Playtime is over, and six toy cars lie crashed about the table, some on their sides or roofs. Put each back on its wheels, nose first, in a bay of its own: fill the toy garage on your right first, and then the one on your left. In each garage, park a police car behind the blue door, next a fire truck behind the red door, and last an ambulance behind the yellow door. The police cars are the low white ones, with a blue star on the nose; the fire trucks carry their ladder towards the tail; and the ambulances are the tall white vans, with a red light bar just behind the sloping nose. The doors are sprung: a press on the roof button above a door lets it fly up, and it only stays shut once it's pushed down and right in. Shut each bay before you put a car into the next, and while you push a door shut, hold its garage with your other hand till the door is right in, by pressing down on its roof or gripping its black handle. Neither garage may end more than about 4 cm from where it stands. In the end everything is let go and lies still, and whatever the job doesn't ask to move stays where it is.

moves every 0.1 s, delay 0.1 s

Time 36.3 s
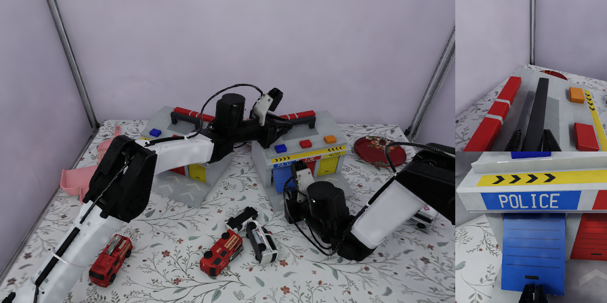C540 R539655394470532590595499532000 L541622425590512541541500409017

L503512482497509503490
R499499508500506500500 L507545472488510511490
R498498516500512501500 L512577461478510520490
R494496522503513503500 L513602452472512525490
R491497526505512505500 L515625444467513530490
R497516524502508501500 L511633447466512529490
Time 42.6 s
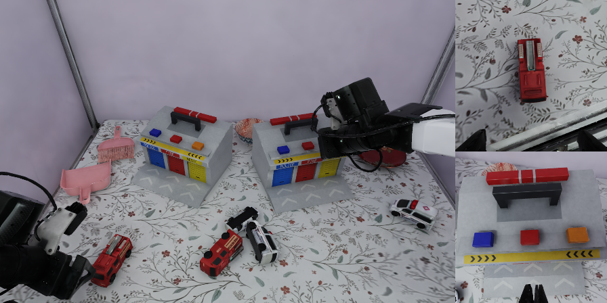C540 R558619398486570570598499521000 L426637328520586547592500461080

L498511495497500501500
L499506497
L500502499
hold
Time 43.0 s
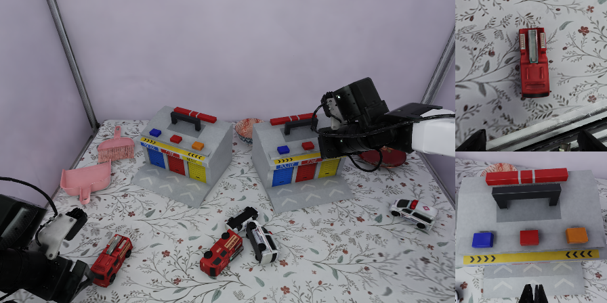C540 R558619398486570571598498521000 L426640326519587545593500462080

hold
hold
hold
R495508515494498499500 L508505512504497497500
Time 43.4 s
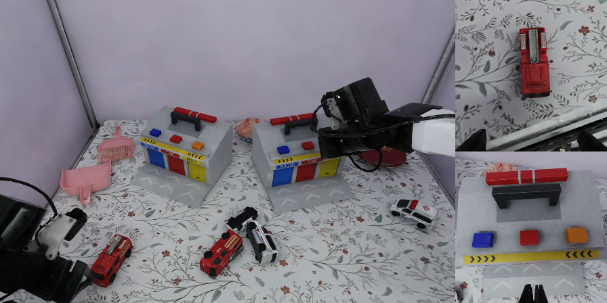C540 R558619398486570571598498521000 L425640326518587545592500462080

R490518530487496497500 L516510525508494495500
R484522547487496498500 L519521528507494495500
R484529550488496498500 L520525528506494495500
R492545521486495496500 L514523528505493496500
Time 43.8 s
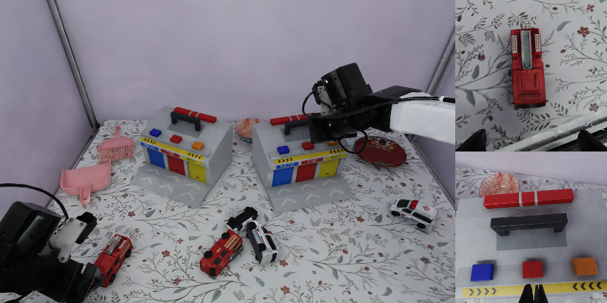C540 R554620414486573567598501519000 L430648329520587545592498462080

R498554496485494494500 L510519528506493496500
R510569467477495490500 L509515527506495497500
R517582451471495487500 L507514524506496498500
R519587448468495486500 L503514517503496499500
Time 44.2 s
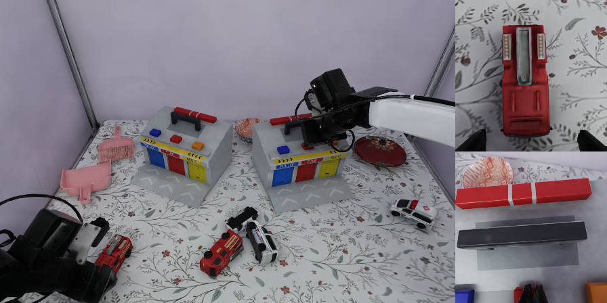C540 R554630415488579560598499520000 L431657333519588544594497465080

R521592446466495485500 L499514511502496501500
R521588447467495485500 L499506509502496500500
R521587447468495485500 L500501509503497500500
R512547470482497490500 L501497509504497499500
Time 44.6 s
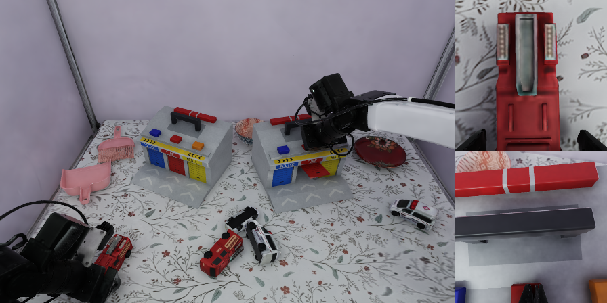C540 R554631415488579560598499520000 L431661334518589543594498466080

R504507492497498496500 L500497508503497499500
R500480501503499498500 L500497507503497500500
R497456508509499501500 L499498506502497500500
R498459486510498501500 L500498505
